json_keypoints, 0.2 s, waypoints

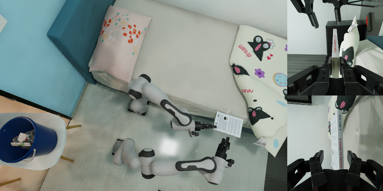R 721 79 404, 17 97 -18, -5 -18 -98, 51. L 626 150 378, 97 26 0, 0 0 -100, 14. Camera 151 -154 1742, -9 27 -96, 95 31 0
{"right": {"points": [700.5, -37.5, 425.6, 722.2, 85.0, 438.7, 718.8, 72.6, 369.0]}, "left": {"points": [509.8, 119.5, 378.7, 625.7, 150.2, 361.1, 625.9, 150.3, 395.1]}}

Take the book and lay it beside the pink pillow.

{"right": {"points": [695.9, -27.8, 423.0, 717.5, 95.1, 431.6, 714.5, 80.2, 362.7]}, "left": {"points": [509.8, 119.4, 378.6, 625.8, 150.1, 367.8, 625.9, 150.1, 388.2]}}
